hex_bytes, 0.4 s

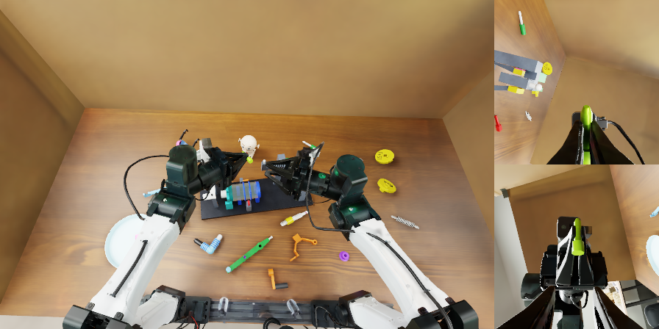R 58 569 303, -93 7 35, -3 96 -28, 30. L -10 583 347, 77 24 59, 9 -96 28, 7. Camera 895, 0 87 49, 100 0 0

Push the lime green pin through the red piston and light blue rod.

7FE7F985F800800800AF57C983E7E37D07DF7E2FFF
